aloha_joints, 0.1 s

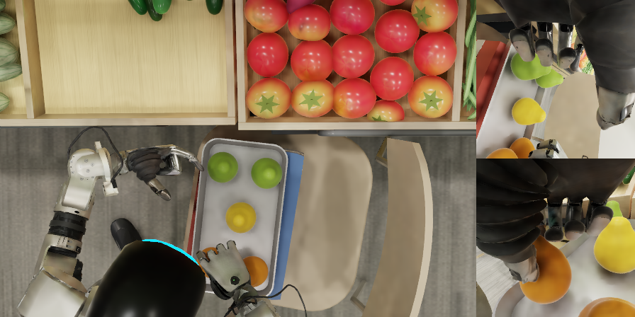R joints -3 -36 33 -9 -82 -21 -9, 33 -26 267, -29 28 -92, -61 -79 -4, 37, tips -8 -86 141, -9 -135 139, 5 -90 99, 16 -92 90, 31 -98 80. L joints -21 18 16 11 -1 -5 -65, 168 79 347, -38 -92 8, 77 -36 -53, 68, tips -24 66 139, -23 152 133, -3 95 93, 11 99 86, 25 101 78. Camera 359 -71 1457, -10 7 -99, 39 -92 -10
[-0.370, 0.322, 0.279, 0.195, -0.022, -0.095, -1.135, 0.93, -0.024, 0.066, 0.139, -0.023, 0.152, 0.133, -0.003, 0.095, 0.093, 0.011, 0.099, 0.086, 0.025, 0.101, 0.078, -0.055, -0.620, 0.570, -0.156, -1.428, -0.365, -0.165, 0.51, -0.008, -0.086, 0.141, -0.009, -0.135, 0.139, 0.005, -0.090, 0.099, 0.016, -0.092, 0.090, 0.031, -0.098, 0.080]

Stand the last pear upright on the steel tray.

[-0.370, 0.322, 0.279, 0.195, -0.022, -0.095, -1.135, 0.90, -0.024, 0.066, 0.139, -0.023, 0.152, 0.133, -0.003, 0.095, 0.093, 0.011, 0.099, 0.086, 0.025, 0.101, 0.078, -0.078, -0.607, 0.578, -0.103, -1.439, -0.367, -0.191, 0.42, -0.008, -0.085, 0.141, -0.009, -0.135, 0.139, 0.005, -0.090, 0.098, 0.016, -0.092, 0.090, 0.031, -0.098, 0.080]
